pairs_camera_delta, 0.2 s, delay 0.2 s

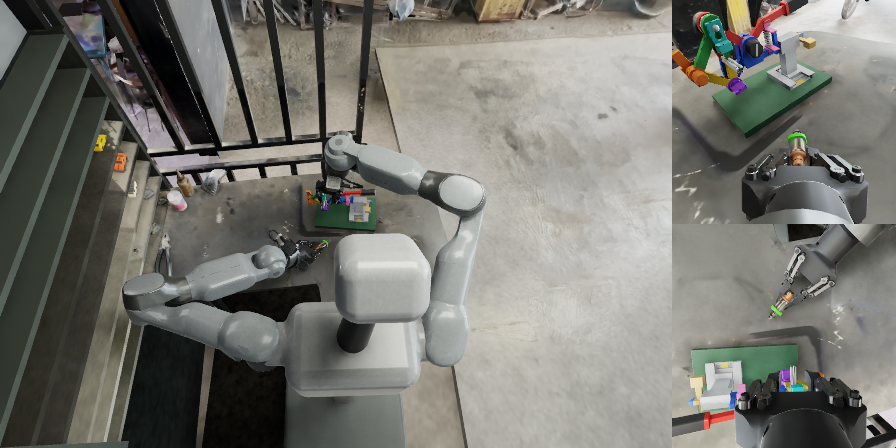R -36 -77 1301, -15 41 90, -98 -14 -10, 36. L -56 83 1379, 52 -15 84, 69 66 -31, 24. Camera 1283, 0 -49 -87

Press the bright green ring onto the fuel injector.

R: position x=+0 y=+0 z=+0 rotation rx=+0.0 ry=+0.1 rz=+0.1 grip=-1 | L: position x=+0 y=+0 z=+2 rotation rx=+0.5 ry=-0.7 rz=+2.1 grip=-24
